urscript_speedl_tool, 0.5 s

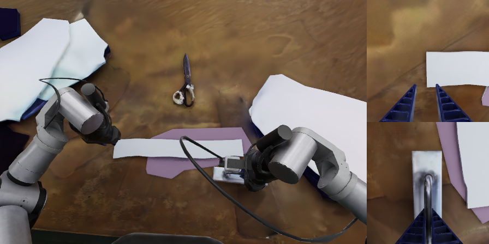R 195 758 145, -25 97 2, 11 1 99, 9. L -269 777 259, 0 100 6, 100 0 0, 31. Camera 840, 0 91 41, 100 0 0

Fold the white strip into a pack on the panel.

speedl(in_tool([-0.081, -0.033, -0.002, 0.01, 0.00, -0.05]), a=5) # right
rq_move(255) # right
speedl(in_tool([-0.009, 0.001, 0.029, 0.01, -0.08, -0.02]), a=5) # left
rq_move(179) # left
